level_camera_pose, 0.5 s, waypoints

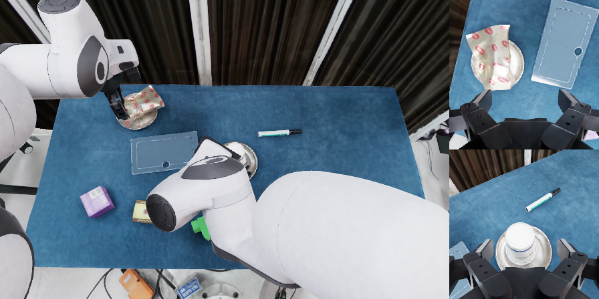R 24 729 274, 38 72 58, 84 -1 -55, 85. L -273 697 417, 1 100 0, 36 -1 -93, 85. Camera 876, 1 93 38, 100 -1 0
R506682318538572558584499445085 L432674354501600500536499407085

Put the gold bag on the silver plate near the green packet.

R505683320539571559584499445085 L430682368500600500542500409085
